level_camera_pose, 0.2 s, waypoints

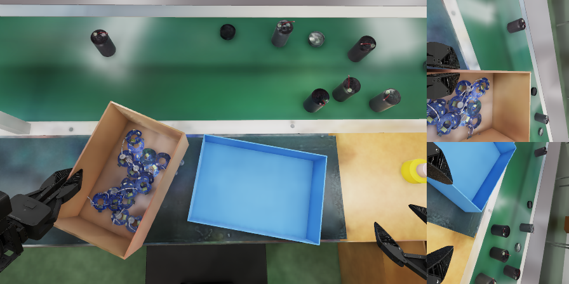R 438 632 -34, -32 59 75, 91 -3 42, 92. L -313 626 58, 30 65 70, 92 0 -40, 4. Camera 865, 2 98 21, 100 -2 0
R609658242468559575591497542092 L422656265530565570592500460004

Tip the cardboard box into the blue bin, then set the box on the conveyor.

L422656265530564570592500460000
